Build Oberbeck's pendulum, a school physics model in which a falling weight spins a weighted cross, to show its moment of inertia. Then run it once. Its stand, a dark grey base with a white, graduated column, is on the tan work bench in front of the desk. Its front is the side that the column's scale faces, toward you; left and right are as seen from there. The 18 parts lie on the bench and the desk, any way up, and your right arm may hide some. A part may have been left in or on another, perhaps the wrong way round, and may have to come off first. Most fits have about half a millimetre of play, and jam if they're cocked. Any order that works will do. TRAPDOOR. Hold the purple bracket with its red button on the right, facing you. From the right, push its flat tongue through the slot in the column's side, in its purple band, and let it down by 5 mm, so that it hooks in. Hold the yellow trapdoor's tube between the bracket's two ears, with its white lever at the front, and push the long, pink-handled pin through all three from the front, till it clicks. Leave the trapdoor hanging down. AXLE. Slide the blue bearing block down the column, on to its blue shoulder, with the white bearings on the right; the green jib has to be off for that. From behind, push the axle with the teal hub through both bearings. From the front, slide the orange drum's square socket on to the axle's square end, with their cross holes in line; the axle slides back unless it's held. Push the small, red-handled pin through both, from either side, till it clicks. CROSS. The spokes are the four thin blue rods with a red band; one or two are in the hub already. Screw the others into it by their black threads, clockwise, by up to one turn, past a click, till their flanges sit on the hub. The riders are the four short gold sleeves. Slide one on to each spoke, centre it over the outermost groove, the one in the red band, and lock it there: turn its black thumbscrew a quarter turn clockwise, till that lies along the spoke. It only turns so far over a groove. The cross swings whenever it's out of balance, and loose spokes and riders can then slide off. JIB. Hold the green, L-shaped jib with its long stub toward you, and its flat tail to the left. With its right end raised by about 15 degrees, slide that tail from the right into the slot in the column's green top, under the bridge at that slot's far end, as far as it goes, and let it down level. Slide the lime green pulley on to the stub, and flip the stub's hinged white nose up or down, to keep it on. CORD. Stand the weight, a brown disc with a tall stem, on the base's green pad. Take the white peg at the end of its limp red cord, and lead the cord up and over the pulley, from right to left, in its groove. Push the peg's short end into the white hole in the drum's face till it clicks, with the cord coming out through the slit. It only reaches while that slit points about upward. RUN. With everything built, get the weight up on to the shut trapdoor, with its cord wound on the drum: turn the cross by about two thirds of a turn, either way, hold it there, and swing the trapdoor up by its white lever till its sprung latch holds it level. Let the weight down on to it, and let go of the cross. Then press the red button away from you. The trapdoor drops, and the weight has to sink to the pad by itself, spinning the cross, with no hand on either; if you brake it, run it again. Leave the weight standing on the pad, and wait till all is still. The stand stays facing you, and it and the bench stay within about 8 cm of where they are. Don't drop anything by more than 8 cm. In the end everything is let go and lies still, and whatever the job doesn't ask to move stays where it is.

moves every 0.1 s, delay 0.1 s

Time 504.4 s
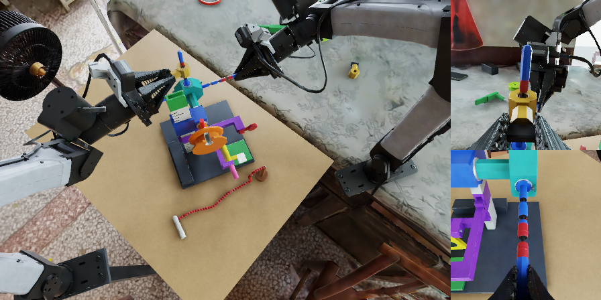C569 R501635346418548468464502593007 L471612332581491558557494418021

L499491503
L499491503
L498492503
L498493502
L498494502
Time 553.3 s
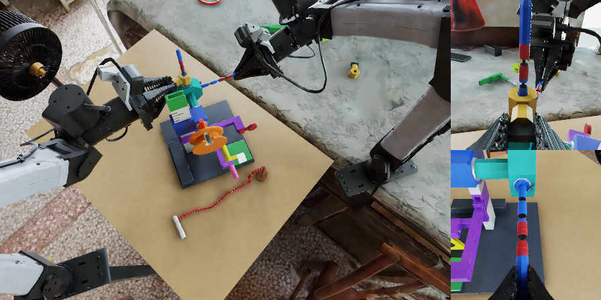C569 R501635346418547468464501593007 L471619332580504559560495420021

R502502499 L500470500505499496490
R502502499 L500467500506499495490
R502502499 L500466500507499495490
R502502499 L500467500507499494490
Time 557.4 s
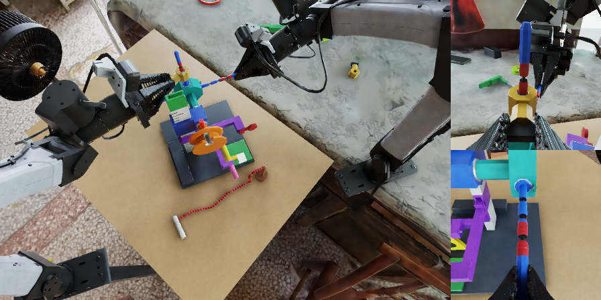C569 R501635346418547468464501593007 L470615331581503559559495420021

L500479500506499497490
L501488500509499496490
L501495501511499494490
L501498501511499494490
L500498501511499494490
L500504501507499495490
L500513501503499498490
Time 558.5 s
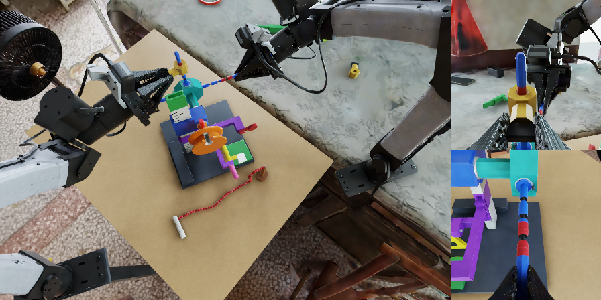C569 R501635346418547468464502593007 L470611331580491559559502419021

R499498501 L500508501
R499498501 L500505501
R499498501 L500503501497499501490
R499499501 L500501500497499501490
R499498501 L499499500497499501490
L500498501497499501490
L500497501
L500498502
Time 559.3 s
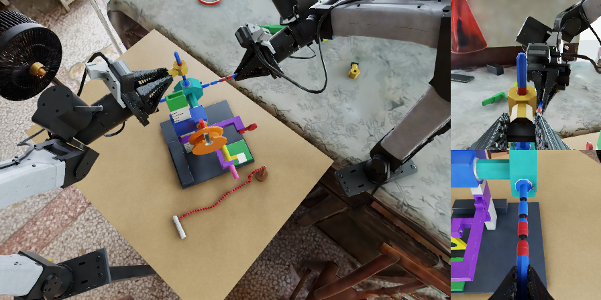C569 R501635346418547468464502593007 L470610331581494559559501419021

L500498502
L500498502
L500498502
L500498502
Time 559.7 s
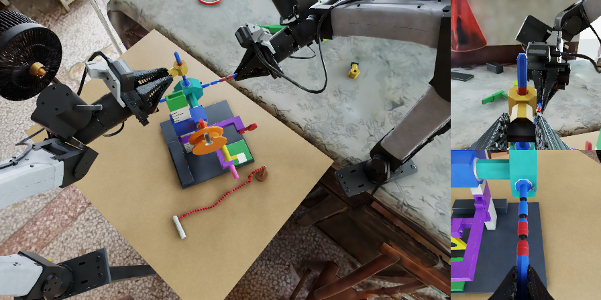C569 R501635346418547468464502593007 L470610331581494559559500419021

L500498502
L500498502
L500498501
hold
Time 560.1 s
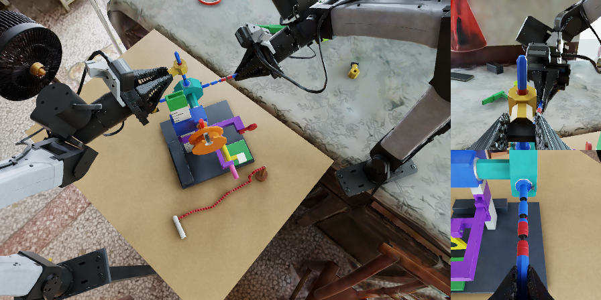C569 R501635346418547468464502593007 L470610331581494559559500419021

hold
hold
L500501501513498510490
L500501501526497520490
L500501500537497528490
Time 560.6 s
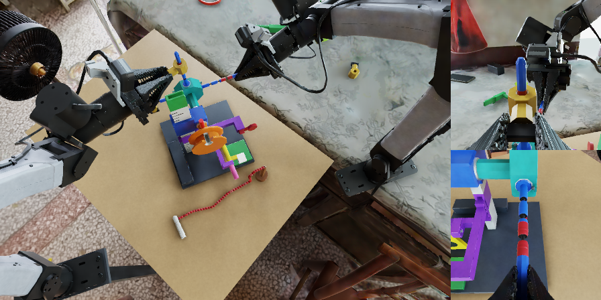C569 R501635346418547468464502593007 L470610331581494559559510420021

L500501500543496533490
L500501500546496535490
L500501500548496536490
L500501501549496536490
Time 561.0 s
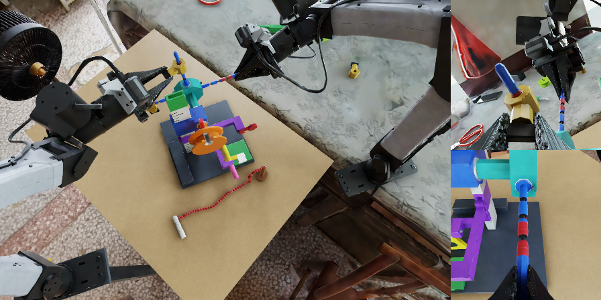C569 R501635346418547468464502593007 L471610331581495559550557435021

L500500501549496536490
L499500501550496536490
L499500501550496536490
L499500501550496536490
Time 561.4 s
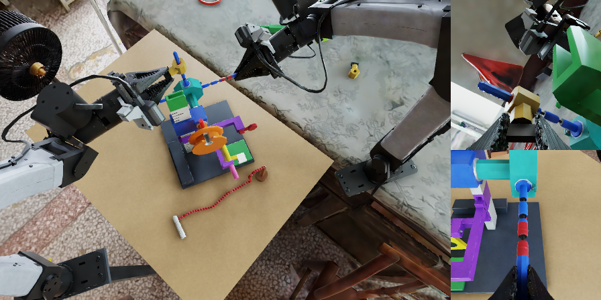C569 R501635346418547468464502593007 L471610331581497558525592470021

L498499501550496536490
L498499502538496527490
L498498502525497517490
L498498502514498509490
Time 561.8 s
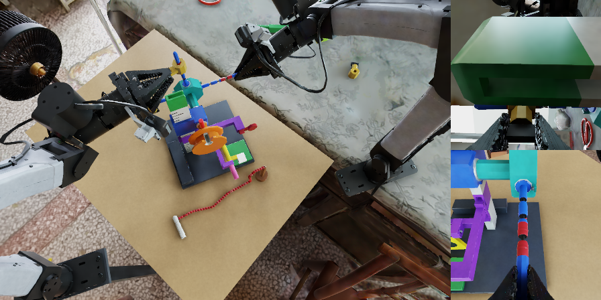C569 R501635346418547468464502593007 L471611331581498558499600505021

L497498502509498505490
L500500500500500500490
hold
hold
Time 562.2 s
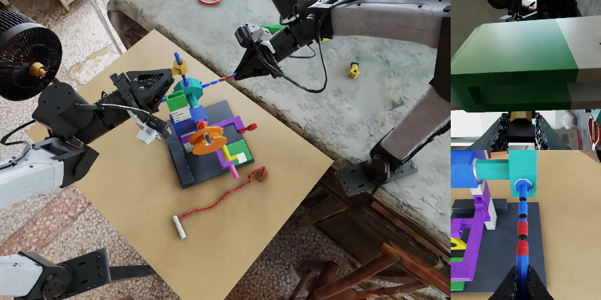C569 R501635346418547468464502593007 L471611331581498558498600507021

hold
L500508502497499501526
L501516503494499501526
L499518501493499501517
L497520499492500501500
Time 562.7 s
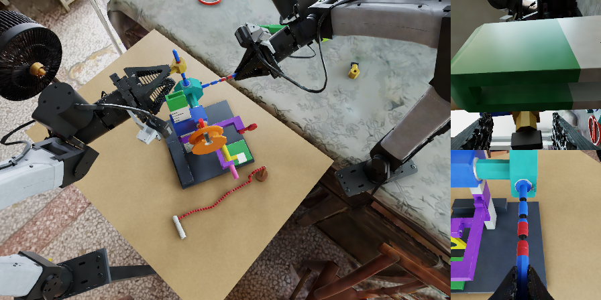C569 R501635346418548468465502593007 L471611331581498558498600507045

L490522492491500501500
L484524486490501501500
L478521482486502499485
L474518484482503496485
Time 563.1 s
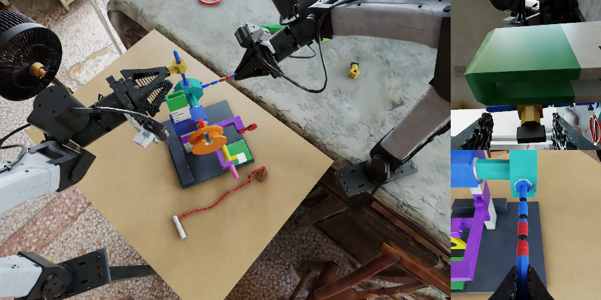C569 R501635346418548468465502593007 L468609328581497559499600507039

L482522490478504495492
L491530494475505496500
L498538497472505496500
L498538500471504497500
